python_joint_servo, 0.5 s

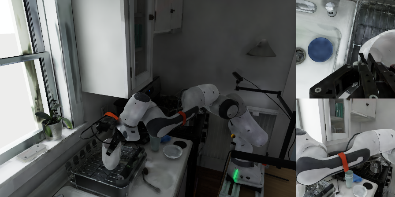R joints 51 34 3 -64 -20 123 -141, 552 626 296, 47 18 -86, 36 -93 0, 8. Camera -2 1187 879, 47 -80 -37, -86 -51 0
arm.servo_j([0.890, 0.601, 0.048, -1.116, -0.350, 2.147, -2.458])
arm.gripper.move(0.008)

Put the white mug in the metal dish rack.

arm.servo_j([0.841, 0.752, 0.101, -0.995, -0.292, 2.114, -2.523])
arm.gripper.move(0.000)
